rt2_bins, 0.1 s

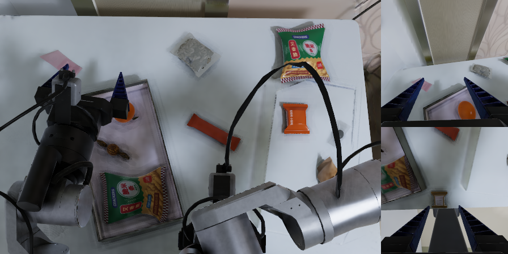R 230 -12 79, 17 1 -99, -2 -100 -1, 75. L 534 232 107, 95 -12 -28, -13 -99 -3, 103. Camera 189 38 913, 28 0 -96, 2 -100 0

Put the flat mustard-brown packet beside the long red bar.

0 127 130 127 128 129 127 69 128 128 128 128 128 128 0
